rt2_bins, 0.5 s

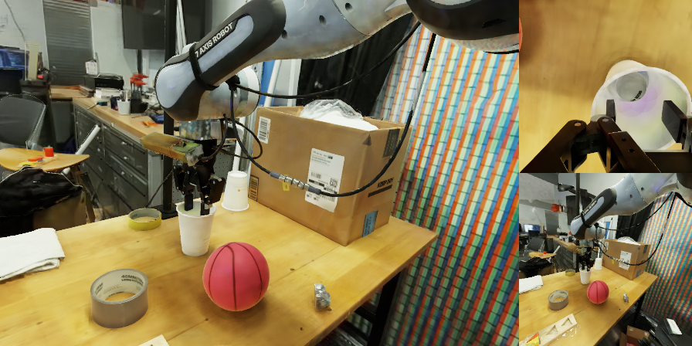R 675 15 103, 0 0 -100, 98 21 0, 45. Camera 122 364 407, 69 -66 -30, -67 -74 10

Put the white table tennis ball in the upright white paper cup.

0 128 128 189 128 128 128 121
